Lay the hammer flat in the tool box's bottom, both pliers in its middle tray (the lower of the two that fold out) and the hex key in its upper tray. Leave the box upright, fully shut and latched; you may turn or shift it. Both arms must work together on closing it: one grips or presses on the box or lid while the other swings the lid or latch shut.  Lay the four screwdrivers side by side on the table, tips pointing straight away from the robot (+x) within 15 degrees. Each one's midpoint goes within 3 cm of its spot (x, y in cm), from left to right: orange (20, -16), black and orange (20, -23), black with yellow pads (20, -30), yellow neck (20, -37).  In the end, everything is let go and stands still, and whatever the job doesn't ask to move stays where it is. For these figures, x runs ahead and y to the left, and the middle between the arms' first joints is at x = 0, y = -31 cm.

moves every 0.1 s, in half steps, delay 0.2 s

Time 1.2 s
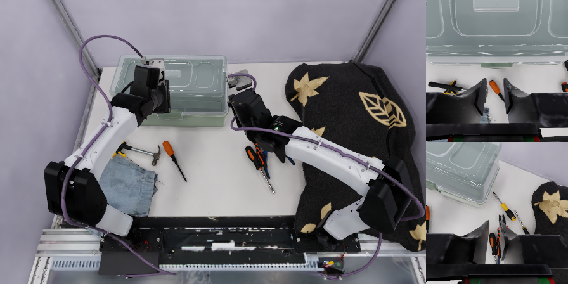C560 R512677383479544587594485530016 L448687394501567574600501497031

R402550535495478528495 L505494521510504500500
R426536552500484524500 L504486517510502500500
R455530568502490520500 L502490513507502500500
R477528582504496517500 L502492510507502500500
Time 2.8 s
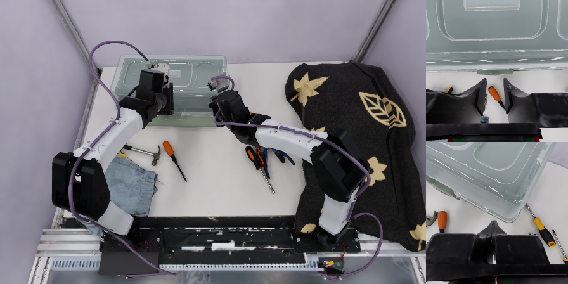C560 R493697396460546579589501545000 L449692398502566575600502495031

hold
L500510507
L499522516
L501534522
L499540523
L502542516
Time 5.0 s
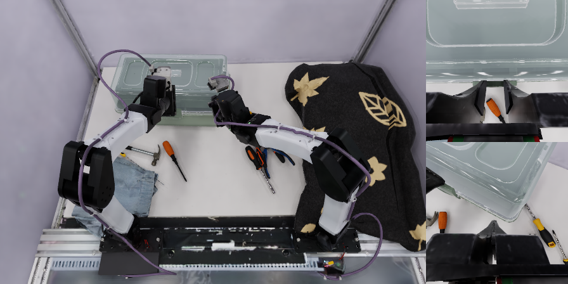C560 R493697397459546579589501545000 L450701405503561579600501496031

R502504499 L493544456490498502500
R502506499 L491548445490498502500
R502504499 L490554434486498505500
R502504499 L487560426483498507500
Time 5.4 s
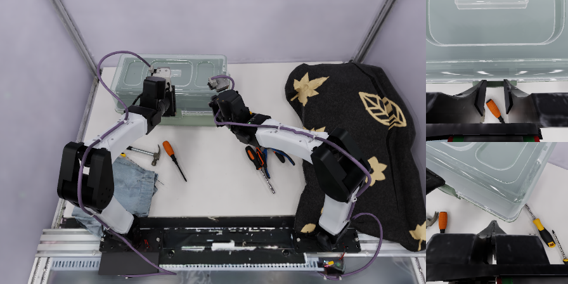C560 R493697396459546579589501545000 L450701405503558581600501496031

L486564422480496507500
L486572417479496508500
L486578414477496509500
L487554426485496506510
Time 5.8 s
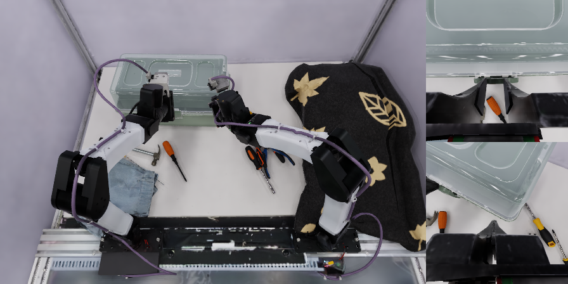C560 R493697396460546579589501545000 L449701400503556583600500496031

L489526442493496505510
L493462473514494502528
L500394503536494499522
L503352522549496497534
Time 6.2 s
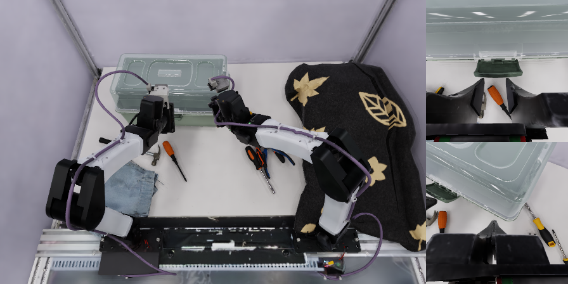C560 R493697396460546579589501545000 L447707392502559581600503496043

L504340534555496495520
L505420535536498499516
L507500531517500500500
L509550530506502501505
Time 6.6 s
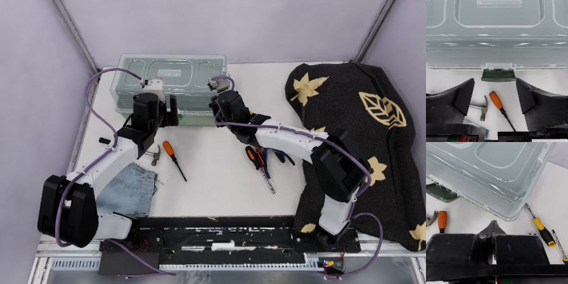C560 R493697396460546579589501545000 L447691394501543590600501498079

L510576532
L507554520
L506516513504504499500
L503488505509504499500
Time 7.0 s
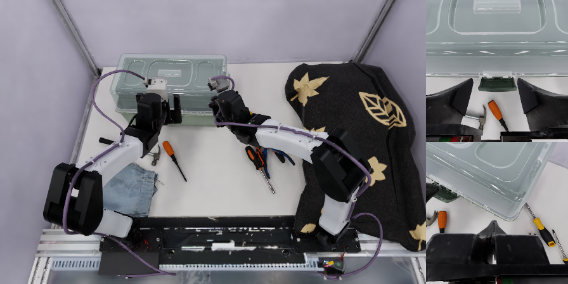C560 R493697396460547579589501545000 L448697399501542591600502498084

L502484503509502499500
L502490499506502498500
L500492497
L502496496
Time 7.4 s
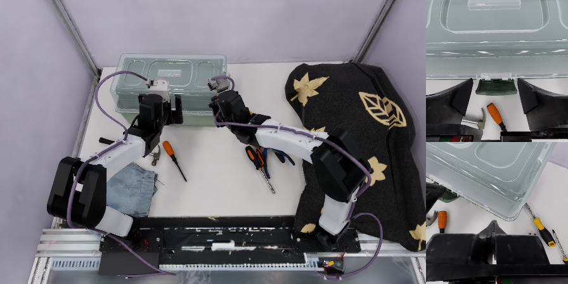C560 R493697396460547579589501545000 L449698400502540592600502496084

L499496496
L500494497
L499494498
hold
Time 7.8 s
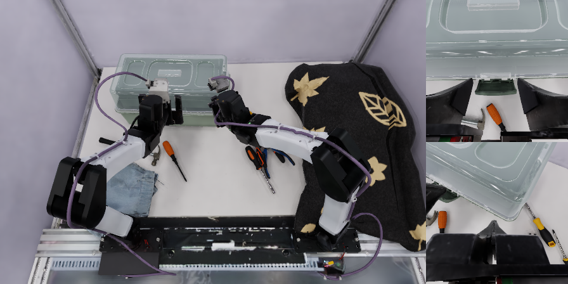C560 R493697396460547579589501545000 L449698400503539592600502496084

hold
hold
hold
L501508504
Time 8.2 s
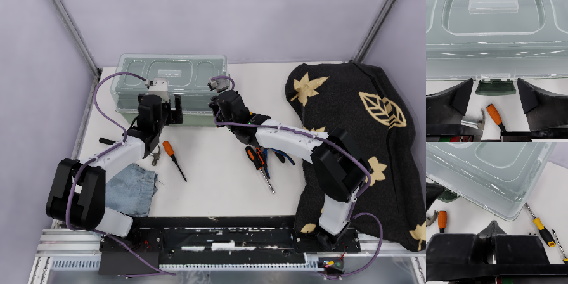C560 R493697396460547579589501545000 L449697400503538592600502496084

L500516510
L500520514
L500528517
L503536518
L503534518
L503532518
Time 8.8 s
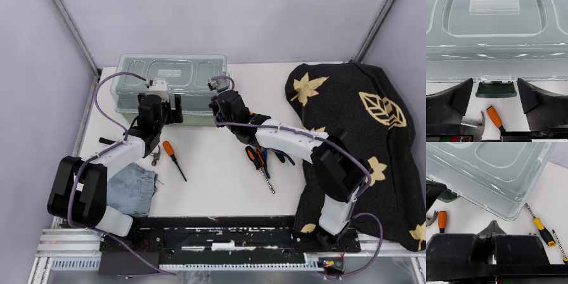C560 R493697396460547579589501545000 L449698402503538593600501496084

L503532518
L502526513
L501520509
L502514506
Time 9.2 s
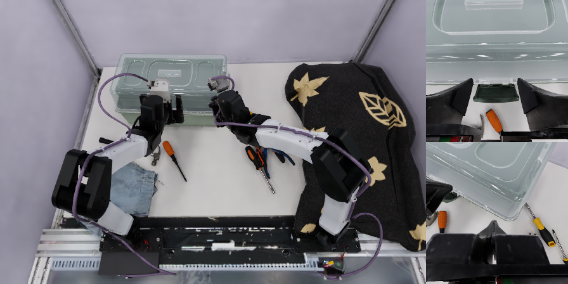C560 R493697396460547579589501545000 L449702404503538592600501496084

L501512504
L501514504
L500514503
L501514502
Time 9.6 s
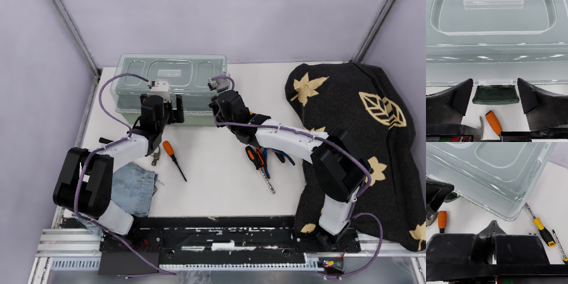C560 R493697396460547579589501545000 L449702404503537593600501496084

L501510502
hold
hold
hold
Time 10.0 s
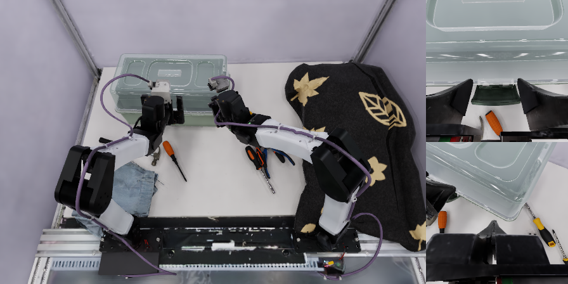C560 R493697396460547579589501545000 L449704405503539592600502496084

hold
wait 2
R499500508 L500498500500500500460
R498500514 L500498500500500500460
R497500520 L500498500500500500460
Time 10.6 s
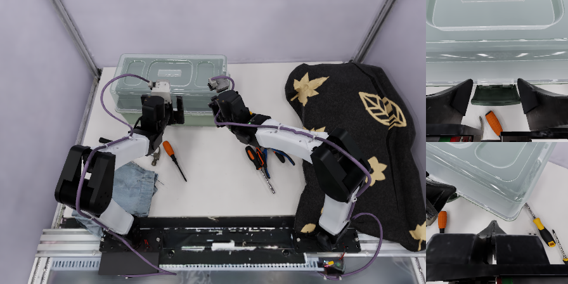C560 R493697396460547579589501545000 L449704405503539592600502496079

R496500525 L498496501501498502460
R496500532 L498498501501498502460
R494500536 L498498501501498502460
R492506530
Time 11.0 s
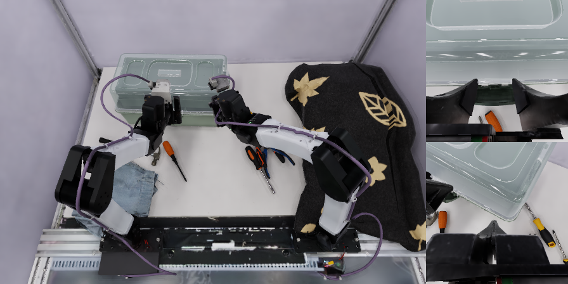C560 R493697397459546579589502545000 L450704405504539592600501495064

R493514522
R493518515497498495500
R495516513498500494500
R495516513
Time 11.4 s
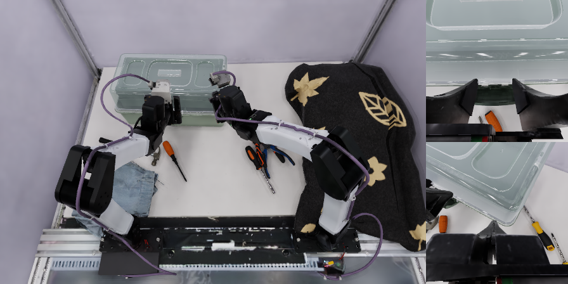C560 R493695399459545579589503545000 L450704405504539592600501495064

R496514515 L498496501
R496514512 L497498502
R500510507 L497498502
R503502505 L497496502
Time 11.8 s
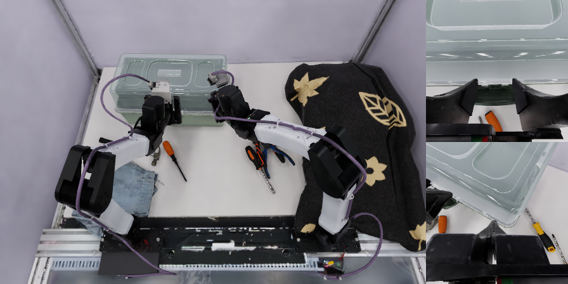C560 R492696400459546579589502545000 L450704405504539592600501495064

R502496503 L498496501
R502496503 L497498502
R501496502 L496498501
L496498501
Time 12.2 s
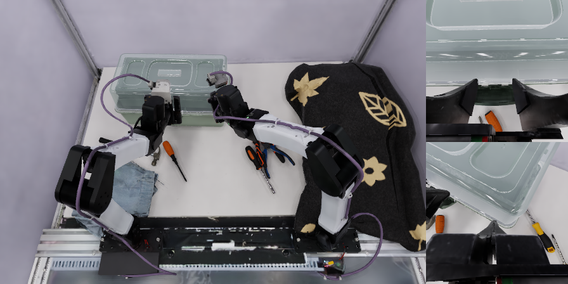C560 R492697401459547578589501545000 L450704405504539592600501495064

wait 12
R505496507501498502500 L500494493501494502490
R509496513 L498492484503490500490
R514488512502496503500 L502492479503488500490
R512482511503492505500 L505492472504488499490
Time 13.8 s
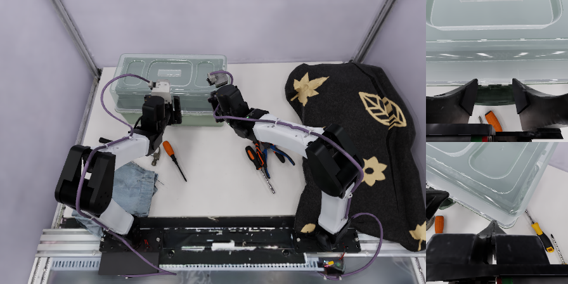C560 R493697401460547579589501545000 L450704404503539592600502496064

R509484499503490505500 L511494470502490499490
R508484490503488505500 L515496470502492499490
R514492485502490503500 L521500471499496498490
R518498480501490502500 L526506467
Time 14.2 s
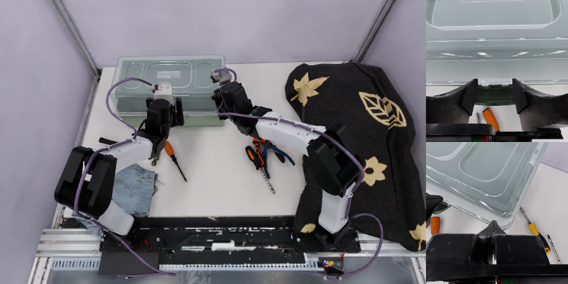C560 R495697403460547579589501545000 L451704402497538593600503502064

R512496482501492502500 L520506473
R504492485502492503500 L518506477496504498490
R499486488502494503500 L515506482495508496490
R500486490503494505500 L515504482495508496490
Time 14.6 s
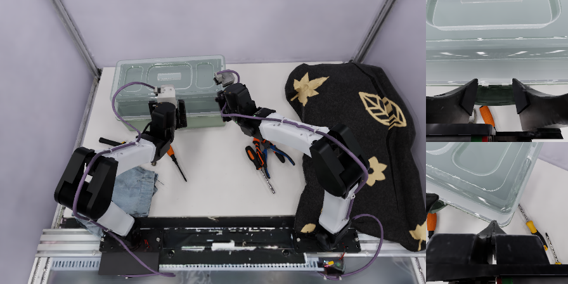C560 R498699402460549578589500546000 L452704400493537593600503507064

R500486490503494505500 L513506484495508496490
R500486490503494505500 L515506482495508496490
R500486493502496503500 L514506485495508496490
R498486497 L514506488495508496490
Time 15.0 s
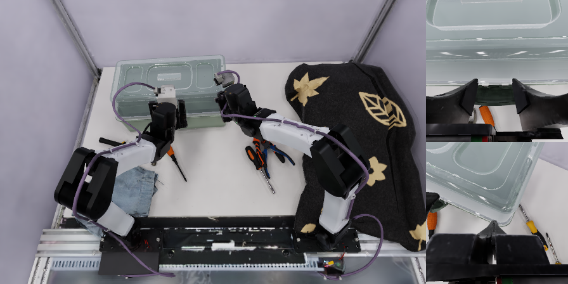C560 R498699402459549577588501547000 L452704400492537593600503507064

R497494500 L513506491495508496490
L513506494496506498490
L511506495496506498490
L512506496496506498490
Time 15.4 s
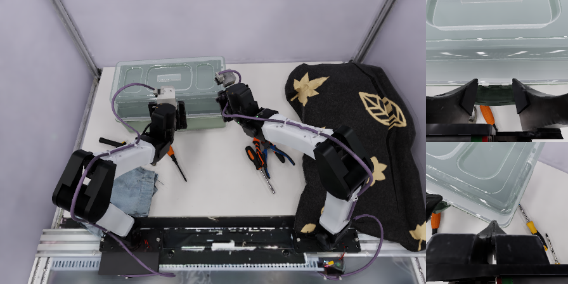C560 R498697401457547577588501548000 L452704398493537593600503506064

L510506498496506498490
L510506498496506498490
L510506498496504498490
L510506498
L509506499
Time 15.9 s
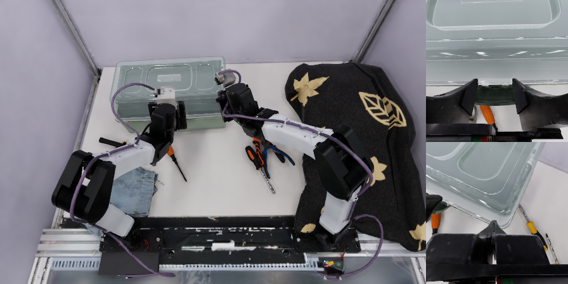C560 R498697401457547577588501548000 L452704398493537592600503506064

L509506499
L509506499
L509506499
L509506499
L508504501
L508502501
L508502501
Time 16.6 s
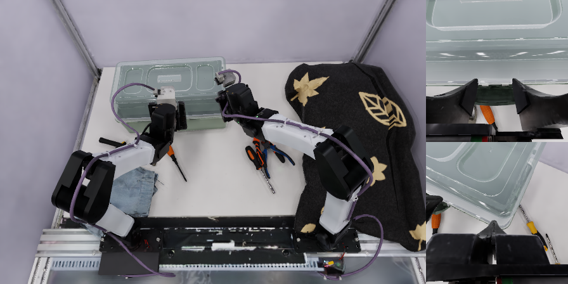C560 R498697401457547577587501548000 L452704398493538592600503506064

L507502503
L506502501
R503502469 L503500498
R506502439502504499500 L498498494502500499490
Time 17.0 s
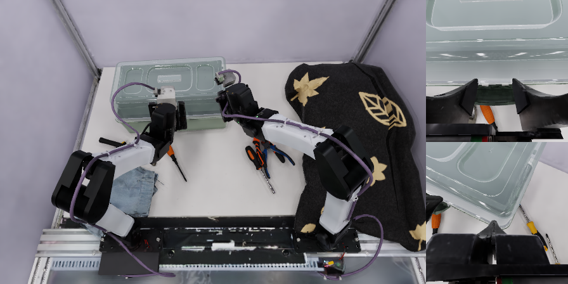C560 R498697401457547577587501549000 L452704398493539592600503506064

R507502417498510504500 L498498494
R500484410497516510500 L500498493
R485444452488540538500 L504444509502500496490
R482424488474562557500 L508390526505500494490
R487442509456582570500 L506364530503500493490
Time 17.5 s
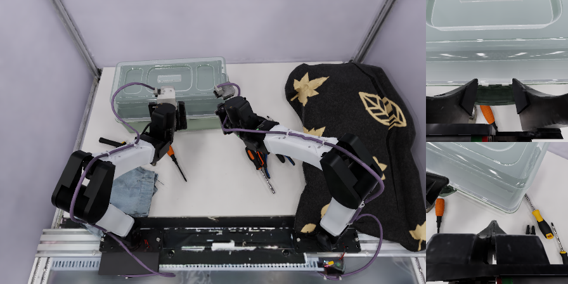C560 R497699389457549576588502548000 L452704398493539592600503506064

R489458512444592576500 L501344533505500494490
R492500503431594576500 L493338539511498495490
R497538492420592571500 L485334548515494494490
R499550488418586565500 L475342559519490496490
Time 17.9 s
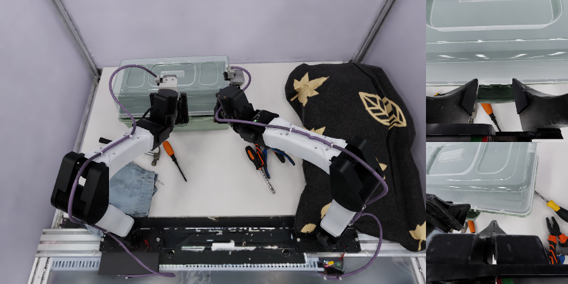C560 R493685391466547581591539516000 L456697398497551586600503502064

R499544488423582561500 L468356569519486499490
R503540500437568549500 L464372577517484500490
R504542509449556538500 L461378584518484502490
R513554522462538522500 L461398574524484503490
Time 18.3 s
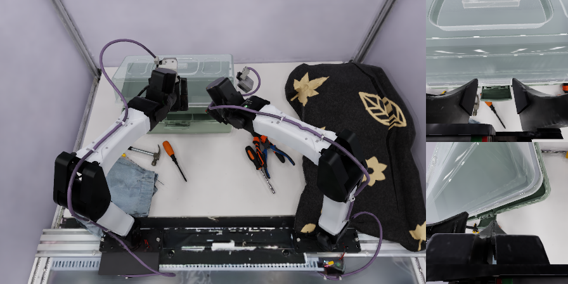C560 R489688390476564573570564467000 L457686400501560580600502498064

R515564528471526508500 L461420562528484502490
R517576527479514498500 L459428553534482503490
R517580527481508494500 L458430552534482503490
R514560517485506493500 L458428552534482503490
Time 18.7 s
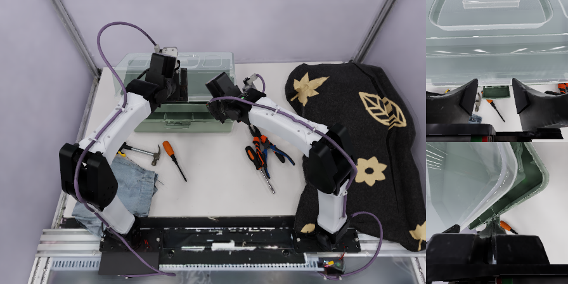C560 R490694394480573566554564446000 L458682403501565576600501497064

R510536510490504497500 L458428552534482503490
R503514505 L458430552534482503490
R501504502 L458428552534482503490
R502504503 L464430550534484503490
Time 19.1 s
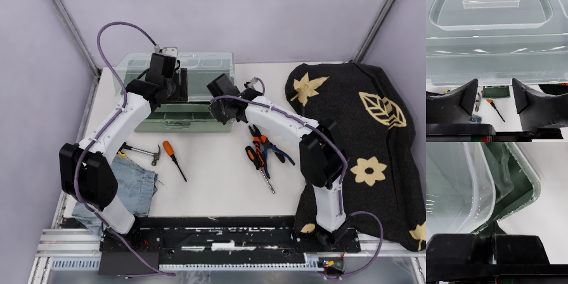C560 R492702397483577562554559441000 L458682403501565576600501497064

R502504503 L467430547534484503490
R502504503 L470432548533484501490
R504508502 L473434546533484501490
R506510498 L474438543531484503490
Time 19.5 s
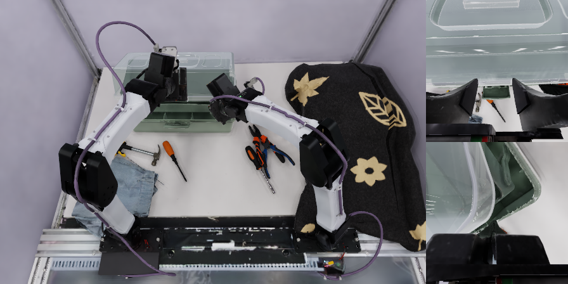C560 R491701397482577562554560441000 L457682404502564576600501497064

R506510498 L478450535526486502490
R505506497 L480460527521486502490
R503504498 L484470519516488501490
L485476513513488501490
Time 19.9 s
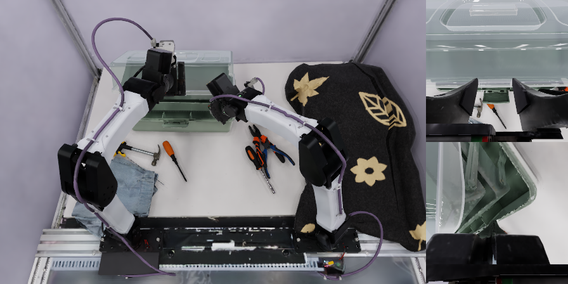C560 R492702397483577561554559440000 L456677407500559581600502498064

L487484506509490499490
L490490502504492499490
L493496497
L497498495
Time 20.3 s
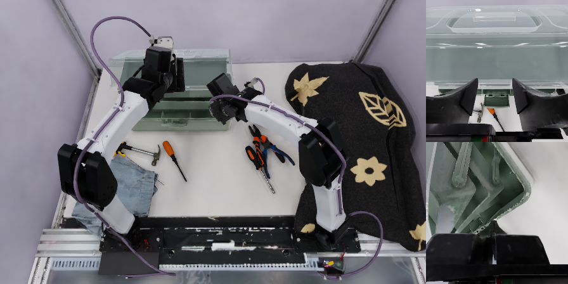C560 R492702397483578561554559440000 L455674410497554584600503501064

L498502494
L500502493
L500502493
L500502493
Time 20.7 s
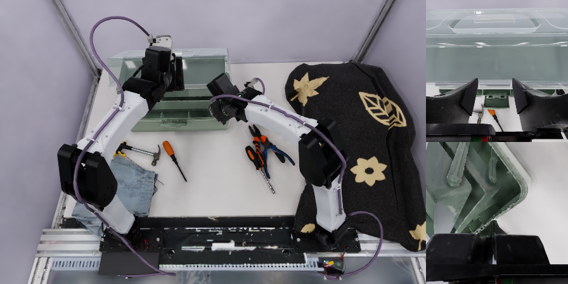C560 R492702397483578561554559440000 L454674410496553585600503503064

L503502493
L503504493
R500514507 L503504493
R500526517 L503504493
R499540523 L503504493
R498550528 L504504495
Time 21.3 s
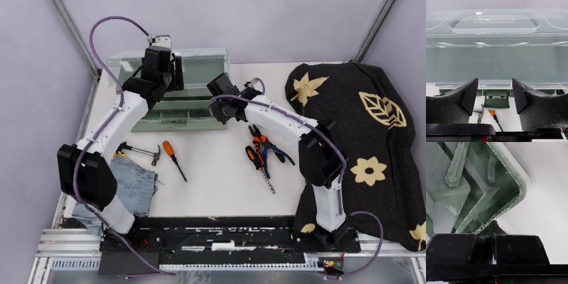C560 R492702397483578561554559440000 L453673410495552585600503504064

R496554522 L505504497
R494548516 L508506497
R492542510 L508506497
R493544505 L508506497
